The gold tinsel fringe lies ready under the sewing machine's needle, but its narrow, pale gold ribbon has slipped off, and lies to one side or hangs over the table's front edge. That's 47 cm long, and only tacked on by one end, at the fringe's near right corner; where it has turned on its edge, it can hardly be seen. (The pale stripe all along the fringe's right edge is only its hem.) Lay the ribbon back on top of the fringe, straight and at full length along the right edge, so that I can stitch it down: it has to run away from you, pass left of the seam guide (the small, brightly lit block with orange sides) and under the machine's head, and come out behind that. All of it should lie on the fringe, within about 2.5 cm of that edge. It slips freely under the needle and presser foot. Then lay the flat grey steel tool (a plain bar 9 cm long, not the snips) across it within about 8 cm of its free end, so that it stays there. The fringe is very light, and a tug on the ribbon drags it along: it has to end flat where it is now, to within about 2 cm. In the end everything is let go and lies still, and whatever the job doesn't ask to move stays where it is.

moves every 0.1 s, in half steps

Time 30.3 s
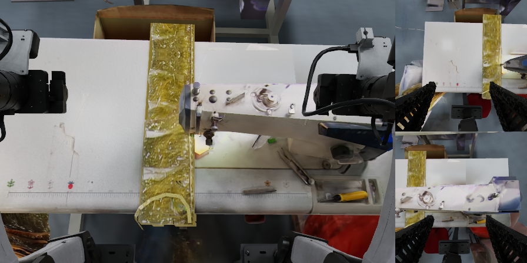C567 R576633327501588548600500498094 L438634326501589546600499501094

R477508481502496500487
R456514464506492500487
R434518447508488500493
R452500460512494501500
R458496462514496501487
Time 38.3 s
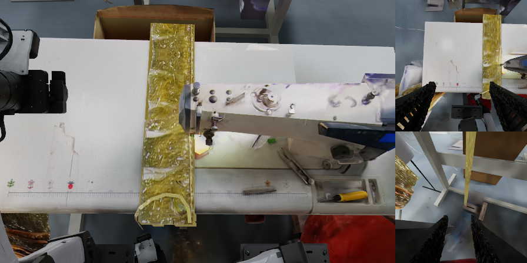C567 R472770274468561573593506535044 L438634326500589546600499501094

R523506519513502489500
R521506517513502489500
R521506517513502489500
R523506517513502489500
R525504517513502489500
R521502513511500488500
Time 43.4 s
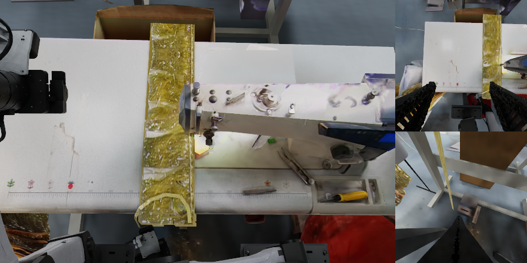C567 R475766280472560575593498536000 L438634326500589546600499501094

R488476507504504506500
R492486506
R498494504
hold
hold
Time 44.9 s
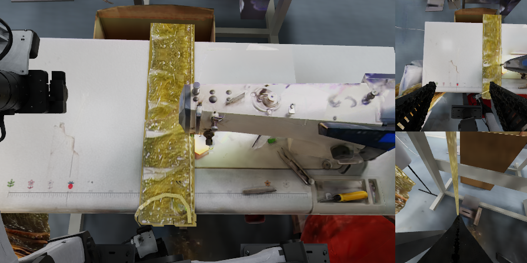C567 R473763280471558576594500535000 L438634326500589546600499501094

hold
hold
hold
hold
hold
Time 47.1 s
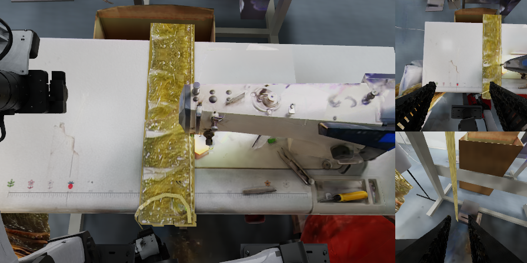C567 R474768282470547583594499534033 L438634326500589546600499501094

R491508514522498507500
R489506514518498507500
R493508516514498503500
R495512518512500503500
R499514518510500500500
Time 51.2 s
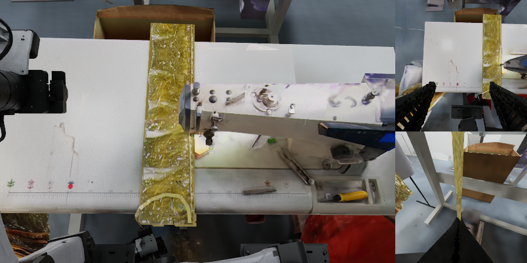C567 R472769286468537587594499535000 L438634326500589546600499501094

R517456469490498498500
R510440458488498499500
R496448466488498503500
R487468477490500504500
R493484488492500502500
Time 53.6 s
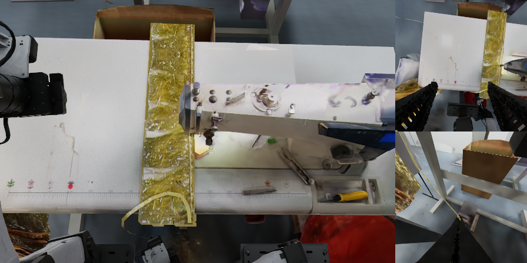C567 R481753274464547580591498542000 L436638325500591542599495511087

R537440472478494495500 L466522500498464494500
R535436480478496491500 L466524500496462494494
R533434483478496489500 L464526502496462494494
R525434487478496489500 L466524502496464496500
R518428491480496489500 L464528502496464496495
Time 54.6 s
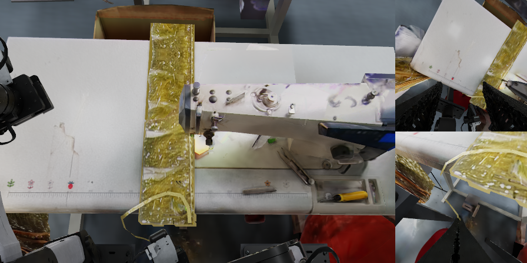C567 R486720269460565565588507548000 L428648324493594533586488550071

R524432509491496478500 L464532502494464496494
R522428509491494476500 L464534500492462496494
R516428507491494478500 L464532498492462496500
R498424510485498485500 L464534498492462494495
R485424513480502491500 L462536496492460494495
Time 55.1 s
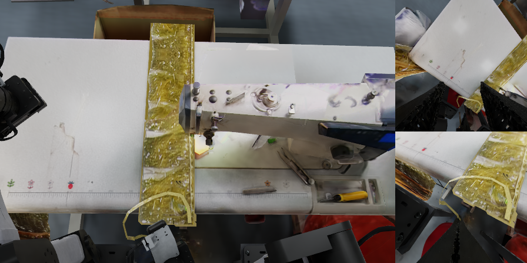C567 R487705270463572559588505548000 L423653324492596528574487566062

R483434515478504493500 L464532496492464496500
R471440519474508499500 L464536496490460494494
R459446524468512505500 L460540496490456494494
R449444530463518510500 L456546494488452491492
R439438531459520516500 L456550492486450491495
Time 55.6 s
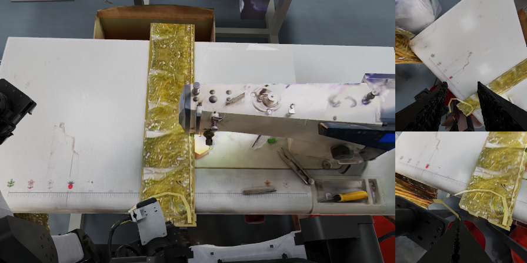C567 R480693276466580550592516537000 L417659323492598520555488583052

R438440533461522518500 L456548492488450491492
R438444537463524518500 L458546490488450491495
R455468526471520511500 L468534491490462494500
R457478532474522507500 L470534491490462496495
R458482542474526505500 L470536489488462493495
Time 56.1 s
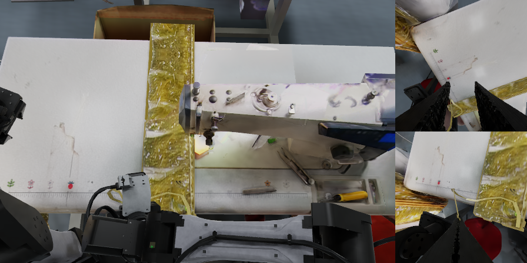C567 R471682284464584541593530519000 L412666323493599514533489594043

R458480546476526507500 L470534489488466495500
R455474556478528509500 L469538487488464493494
R456474554478530509500 L469536487488462493494
R458480550480526507500 L471534487488466493500
R455478556480530507500 L471538487488464493495
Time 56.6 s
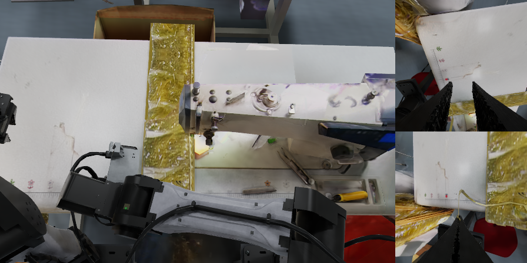C567 R463675295466586539593537498000 L407671322496600508512493599035

R455478558478532507500 L470538489488462493495
R458482554480528507500 L472532489488466493500
R457490558480532509500 L471536487486462491494
R457498562478536509500 L469536487488460491494
R464504550480530507500 L472526491490466494500
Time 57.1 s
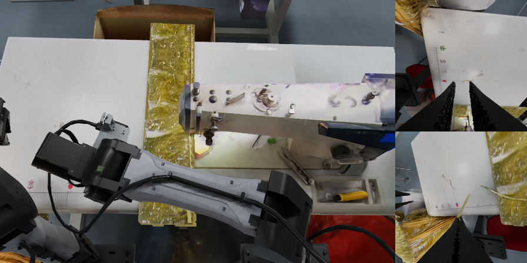C567 R455670306468587537588542477000 L403678321500600501491499600026

R462520554480532509500 L480512495494476498500
R461532556478536509500 L488500497496486500500
R464530546482530507500 L490496498498492500500
R464550546484530509500 L490496498
R466562543485532511500 L492496498
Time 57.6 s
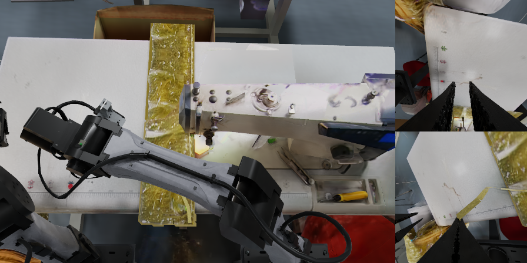C567 R449674315471589536580543458000 L401679321500600500485500599026

R462562542487530511500 L494498498
R458572550489532516500 L498500494
R450574554491534520500 L500500492
R445574556493536522500 L502500492
R452556546495526520500 L502500492
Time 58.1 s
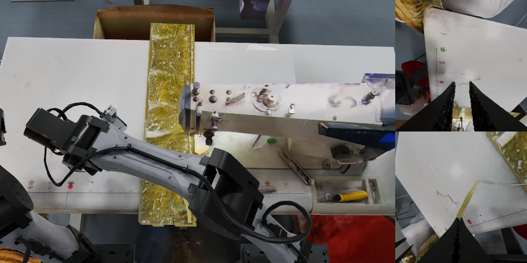C567 R446688320477591535570541441000 L400679322500600501483499599026

R458554540497522518500 L504500492
R462546536499516518500 L504500492
R464552536501516516500 L502500494
R470560533499514512500
R481564527498510508500
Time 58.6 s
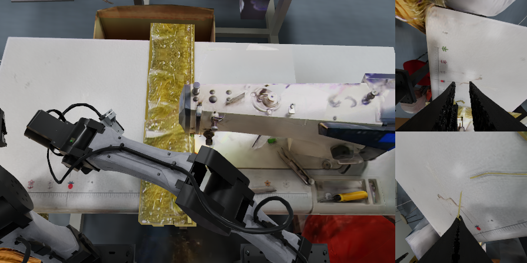C567 R442693323473589537562545435000 L401679321501600499483501599026

R487560523498508506500
R489554522500506504500
R489550522500504504500
R489550520
R491552520
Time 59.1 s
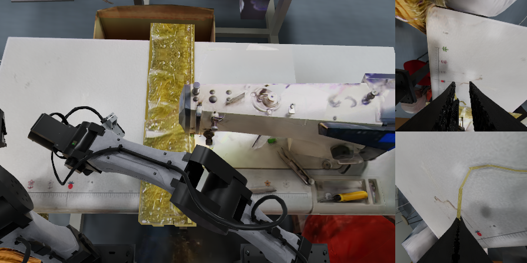C567 R441698324473589537561545435000 L401679320501600499483501599026

R491554520
R493548518
R493542518
R493536518
R493534518
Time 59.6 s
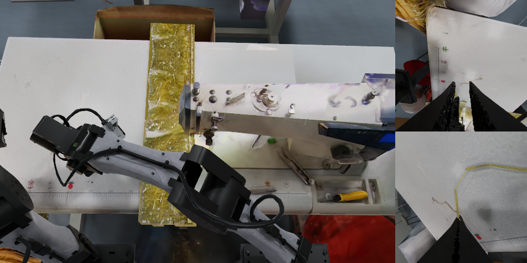C567 R441700324473589537561545435000 L401679320501600499483501599026

R493534518
R493534518
R495530514
R496518510
R494502504
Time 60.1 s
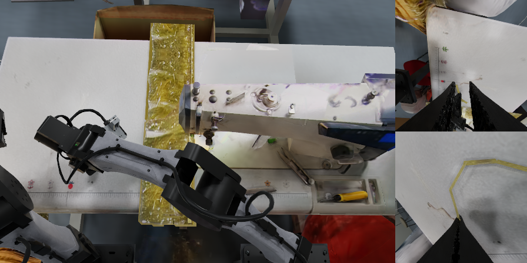C567 R441705326474589537560545434000 L401679320501600499483501599026

R494494500
R496494498
R498496498
R498496498
R498496498
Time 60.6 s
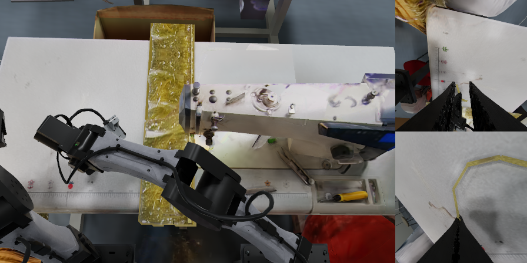C567 R440705326473589537559546434000 L401679320501600499483501599026

R500496498
R500496498
R500496498
R500496500
R500496500
R500496500
R500496500
R500496500
R500496500
R500496500
R500496500
hold
R500496500500500500522
R500496500500500500522
R500496500500500500514
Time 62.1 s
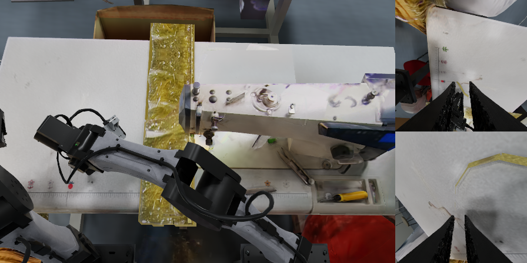C567 R440705326473589537559546434021 L401679320501600499483501599026

hold
hold
R500496500
R498496500
R498496500
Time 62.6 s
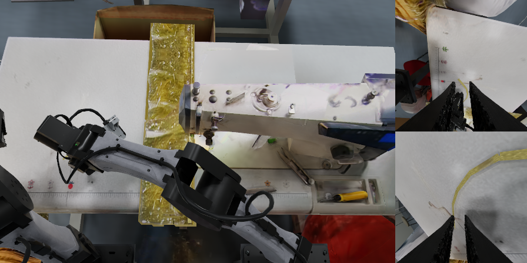C567 R440705326473589537559546434021 L401679320501600499483501599026

R504468492
R511440484
R513438485
R517412481502500502505 L512506503500498500500
R521396475504500502505 L526512503500496500500
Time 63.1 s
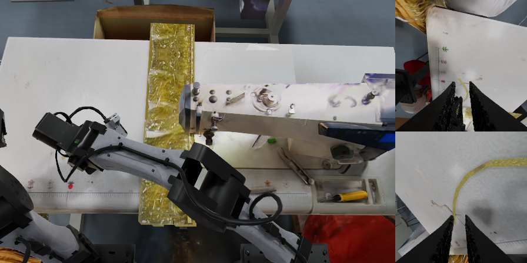C567 R443699325474590536559544433025 L401679320501600499483501599026

R521406475 L528514503
R538414468506496496507 L536520504500494500500
R554426462508496490507 L538518506504492502500
R568436459511494484500 L538516508504492504500
R580444458513494479507 L538512508506492504500
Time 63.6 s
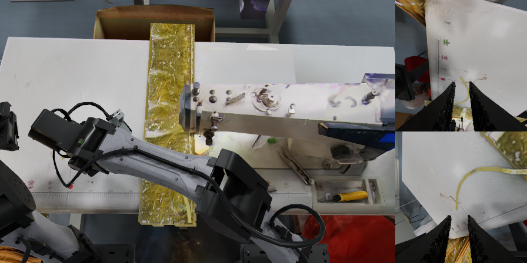C567 R448684319473589537560545435034 L406684320503600495480505598026

R586450460515492475507 L536506510510492506500
R590456462515492473500 L536504508510490506500
R594456464517490471507 L536504508510490506500
R598454466517490471507 L536506510508490506500
R598454468517490471500 L536508508508492504500
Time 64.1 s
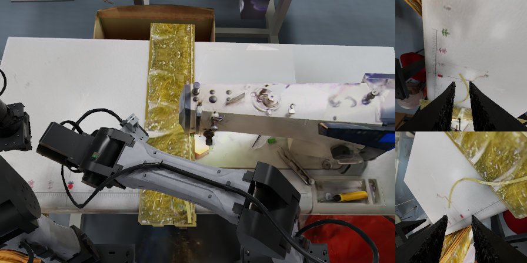C567 R460675312480589540567543439045 L412686321503600496477505597026

R601456471517488469506 L536508508508492504500
R603458473517488469506 L536508506508490504500
R605464475518488467500 L538506508510490504500
R609466479518486467507 L538508508510490504500
R611466483516486467507 L536510506510492504500
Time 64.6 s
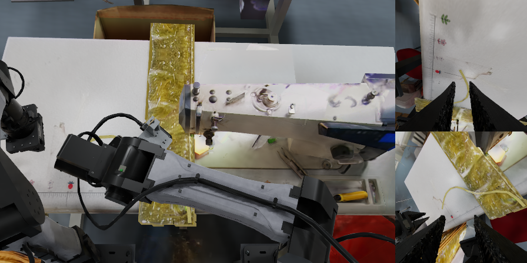C567 R476665306487588546575539447055 L418689322502600496473505596026

R611468485516486467500 L536512506508492504500
R611468489516484467506 L534512508508492504500
R615472491516484465506 L534514508508492504500
R615474491516482465500 L532514505508492504500
R614474493516482465506 L532516505508492504500
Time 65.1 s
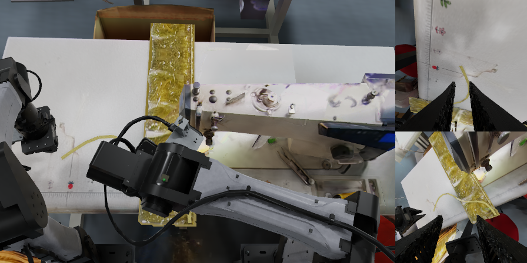C567 R493658303493586550583533455064 L424693323502600496470505595026

R616474495516482465506 L532516505510494504500
R614476497516484465500 L532516505510494504500
R616476499514484463506 L530516505508494504500
R618476501514484463506 L530516507510494504500
R618478503514484463500 L528518505508494502500
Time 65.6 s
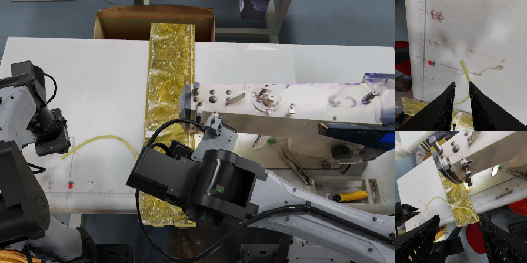C567 R509651301497584554590526464073 L429697323501600496469504595026

R618478507512484464505 L530522503508494502500
R618478511510484464505 L530520503508494502500
R613480515510484464500 L532522503506496502500
R611482519508482466505 L524516503506496502500
R607484525504480466505 L514510503506496502500
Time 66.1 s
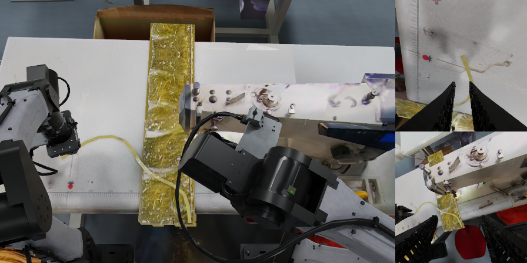C567 R528644303501582558594519471081 L433701324501600498467502594026

R603486527501478468500 L508508498
R593490528497474472500 L508506496
R583492528491472478500 L508506494
R573494531489470481500 L508506492
R560490539491466486506 L508502494
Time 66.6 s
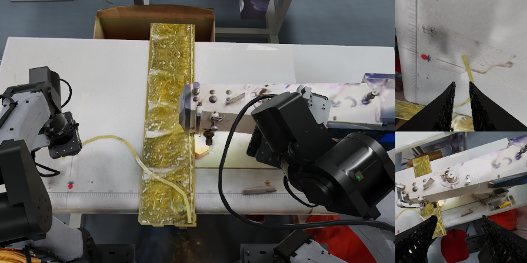C567 R549641309510583555596507471082 L433702324501600498466502594026

R550478546494462492506 L504498500
R544470552498462496500 L502492504
R541470558500462496500 L500492504
R541474562498460496500
R539480564498462496500
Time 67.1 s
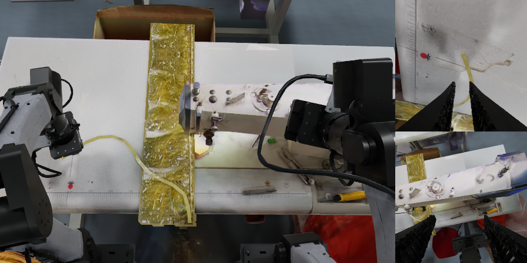C567 R565636316509586550598502480087 L434701324500600500466500594026

R524484551500466498500
R516488543502468498506
R514482535504474498506
R519482533504478498500
R519492531500482498500
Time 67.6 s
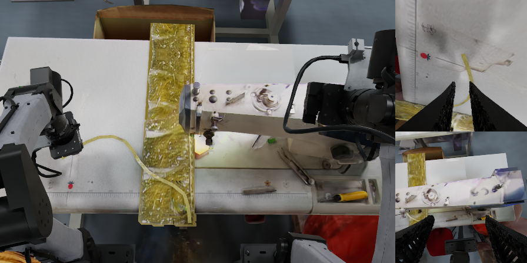C567 R571634322505587549599501489093 L434701324500600500466500594026

R513498523498484500500
R511498519498486500500
R509498516500486500500
R509498516500488500500
R507500516498488500500
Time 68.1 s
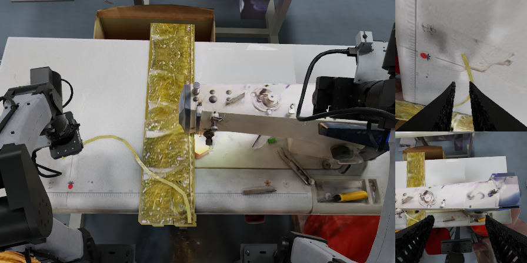C567 R575633325503587548600500494093 L434701324500600500466500594026

R507500516498490500500
R503502512498490502500
R500502508500492502500
R496502508500494502500
R496504508500494502500
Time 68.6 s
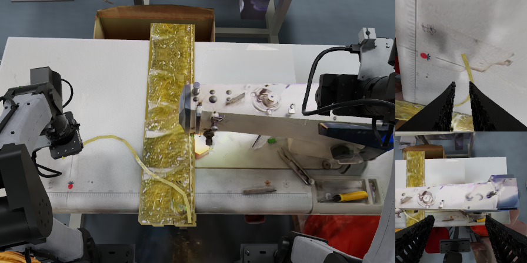C567 R576632326502588548600500495093 L434701324500600500466500594026

R496502508500494500500
R496504508500494500500
R498502508
R498502506
R498500506
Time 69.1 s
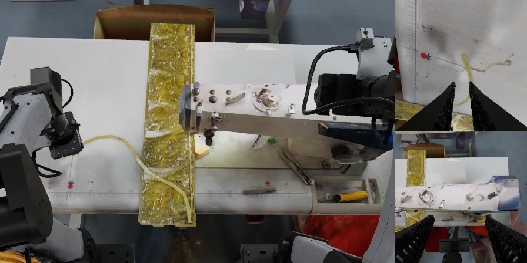C567 R576633327501588547600500497093 L434701324500600500466500594026

R500500504
R502500504
R502500504
R500498504
hold
R502498504
R502498504
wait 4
L494504498500494500500
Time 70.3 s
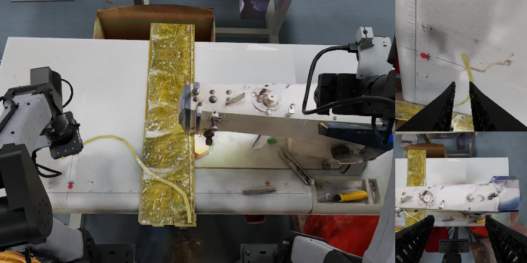C567 R576633327501588547600500498093 L434701324500600500466500594026

L490508498500488500500
L486510497500484500500
L484510501500480500500
L480512503500476500500
L478512503500476500500
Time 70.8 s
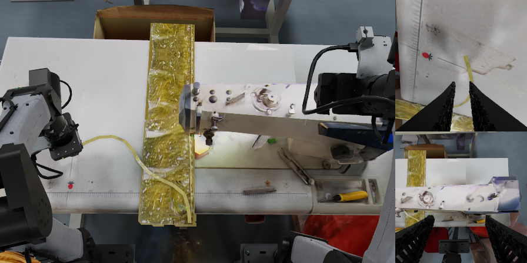C567 R576633327501588547600500498093 L433702323500600499460501592026

L476516505500474500500
L476518505500474500500
L476520507500476500500
L476522507502476500500
L476524509502476500500
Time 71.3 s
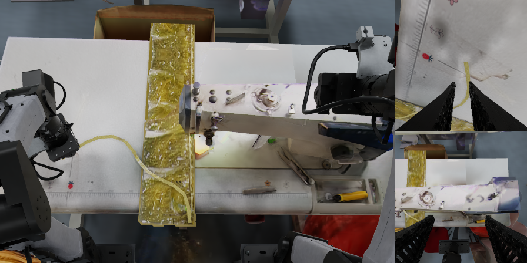C567 R576633327501588548600500498093 L431703323500600499449501586026

L476524507502476500500
L480528507500480500500
L484530507500484500500
L488530507500488500500
L488530505502492500500
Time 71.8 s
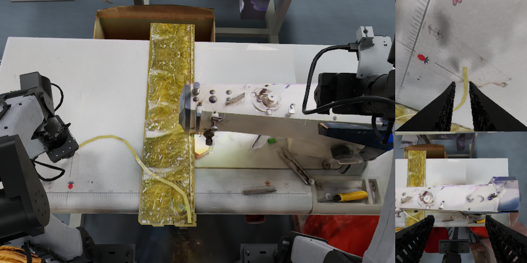C567 R576633327501588548600500498093 L429705323500600499442501581026

L488530505502492500500
L488530505502494500500
L488530507502494500500
L490532508
L490530508
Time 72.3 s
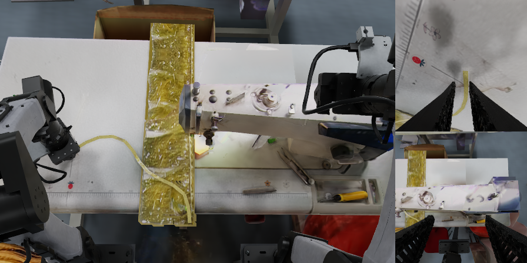C567 R576633327501588548600500498093 L429709323500600499441501581026

L490530508
L490532508
L490530506
L490532506
L500500500500500500500
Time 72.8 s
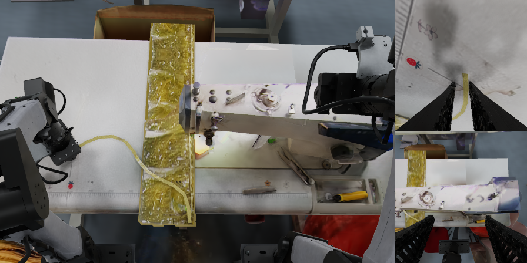C567 R576633327501588548600500498093 L429710323500600499441501581026

hold
L500500500
L496500500
L496506500
L496512500
L496512500500498500495
L496510500500498500495
L498510500500498500495
L498510498500498500495
L498510498500498500495
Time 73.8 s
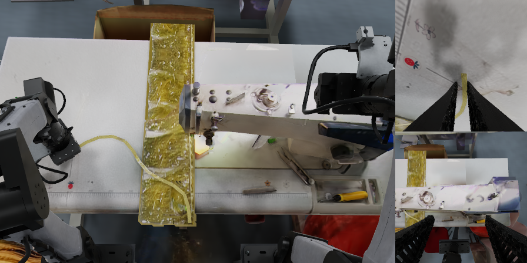C567 R576633327501588548600500498093 L428710324500600500441500581018

L498510496498498500495
L500510496498498498495
L500510496498498498495
L500510496498498498495
L500510496498500498495
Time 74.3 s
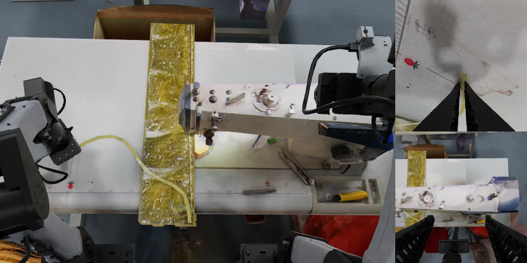C567 R576633327501588548600500498093 L428710324500600500441500581008

L500510496498500498495
L500510498498500500495
L500510500
L500510500
L498510500
L496510500
L496510500
L496510500
L498510500
L498510500
L498510500
L496510500
L496510500
L496510500
L498496502
L498482502
L502464510
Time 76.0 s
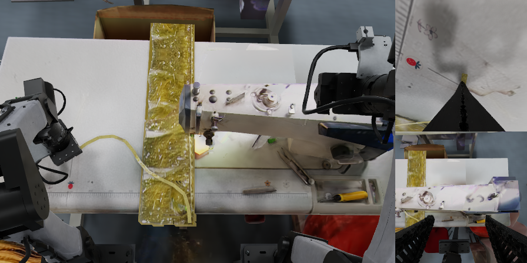C567 R576633327501588548600500498093 L429710323500600499441501581000

L503444516
L501446518
L499456516
L500470506
L500472506
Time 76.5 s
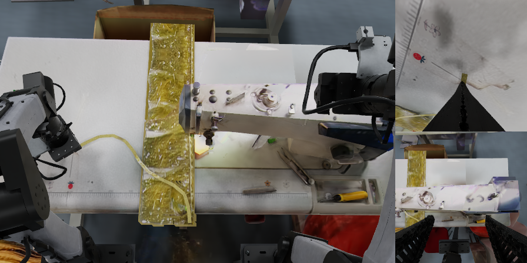C567 R576633327501588548600500498093 L429707324501600497441503581000

L500472510
L498474510
L498482508
L498490504
hold
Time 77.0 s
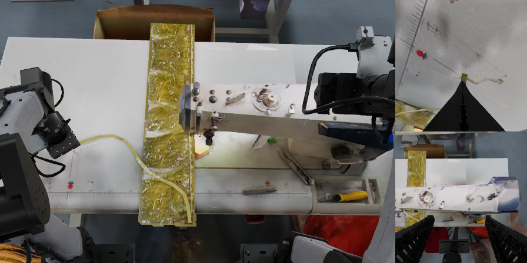C567 R576633327501588548600500498093 L429704325500600499441501581000

hold
hold
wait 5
L505498512502514500500
L511496525502530500500
L516494535500542500500
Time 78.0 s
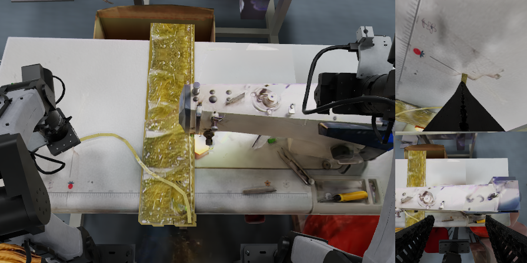C567 R576633327501588548600500498093 L430702328499600501446498584000

L518498535498550502500
L519508527492552502500
L517514521490554502500
L517514521488554501500
L515512523490556502500
